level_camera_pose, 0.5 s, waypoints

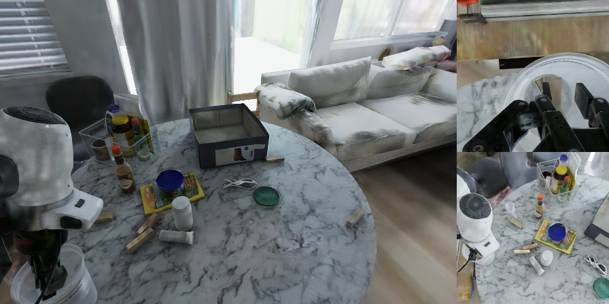R -348 473 214, -23 94 -26, -77 -1 64, 33. Camera 577, 0 58 81, 100 0 0
R413618303477594474423499564033

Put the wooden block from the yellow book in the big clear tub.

R415599307477594474423499564033
